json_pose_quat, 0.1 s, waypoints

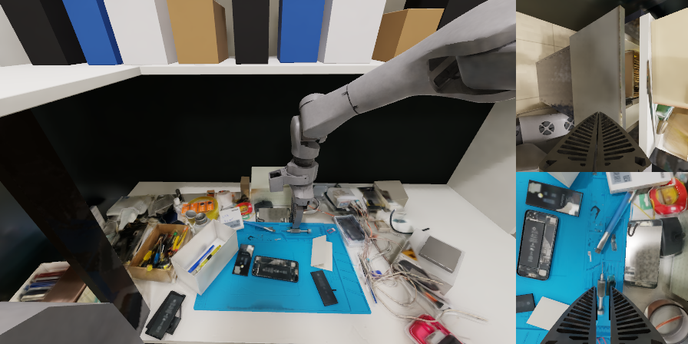R 278 -92 298, 1 0 -100, 100 5 1, 21. L -129 440 195, 71 -3 -71, 71 -3 71, 0. Base. Camera -231 26 831, 84 1 -54, 1 -100 -1
{"right": {"position": [0.278, -0.092, 0.298], "rotation": [0.001, 0.689, 0.725, 0.004], "gripper": 0.021}, "left": {"position": [-0.129, 0.440, 0.195], "rotation": [0.277, 0.667, 0.639, 0.264], "gripper": 0.000}, "base": [0.000, 0.000, 0.000]}

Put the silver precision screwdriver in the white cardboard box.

{"right": {"position": [0.282, -0.113, 0.289], "rotation": [0.002, 0.710, 0.704, 0.002], "gripper": 0.022}, "left": {"position": [-0.129, 0.441, 0.195], "rotation": [0.278, 0.665, 0.639, 0.266]}}
